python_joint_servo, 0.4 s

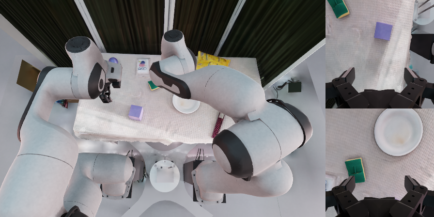R joints 11 1 16 -130 0 131 53, 462 -9 213, 0 0 -100, -94 -34 0, 85. L joints 1 -42 1 -153 0 112 45, 332 257 317, 2 -2 -100, -100 -3 -2, 85. Camera -1 10 1060, 33 1 -94, 5 -100 1
right.servo_j([0.197, 0.018, 0.280, -2.266, -0.001, 2.283, 0.917])
right.gripper.move(0.085)
left.servo_j([0.009, -0.726, 0.020, -2.672, -0.002, 1.963, 0.779])
left.gripper.move(0.085)

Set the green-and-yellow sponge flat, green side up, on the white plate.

right.servo_j([0.255, 0.283, 0.291, -2.051, -0.107, 2.320, 0.973])
